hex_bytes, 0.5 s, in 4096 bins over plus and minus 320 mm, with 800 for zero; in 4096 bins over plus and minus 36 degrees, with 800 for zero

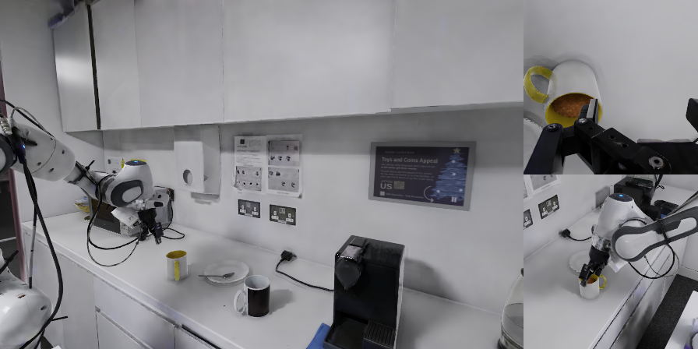R -447 394 1010, -1 95 31, -80 -19 57, 88. Camera 559, 0 12 99, 100 0 0

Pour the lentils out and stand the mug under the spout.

7A37378388AB5E64F1010
